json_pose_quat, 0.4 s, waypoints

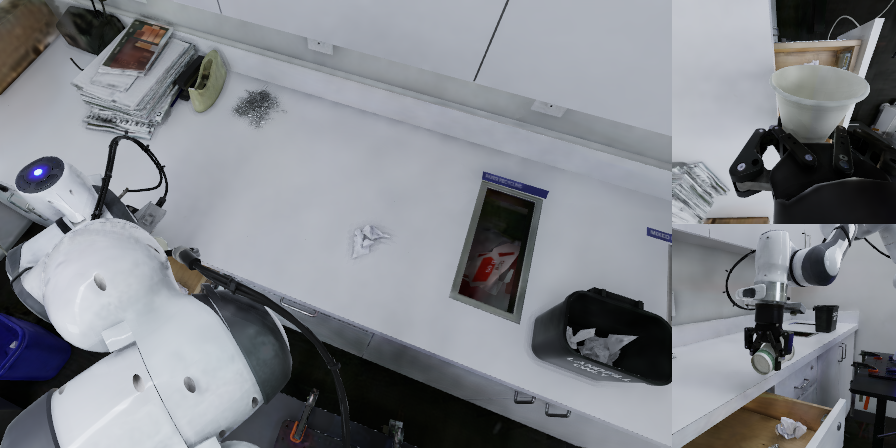R 368 587 69, 2 11 -99, -100 8 -1, 69. Camera 220 33 867, 41 15 -90, 33 -95 -1
{"arm": {"position": [0.368, 0.587, 0.069], "rotation": [0.043, -0.676, 0.735, 0.035], "gripper": 0.069}}

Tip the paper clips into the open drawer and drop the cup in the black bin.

{"arm": {"position": [0.388, 0.531, 0.081], "rotation": [0.040, -0.689, 0.723, 0.035]}}
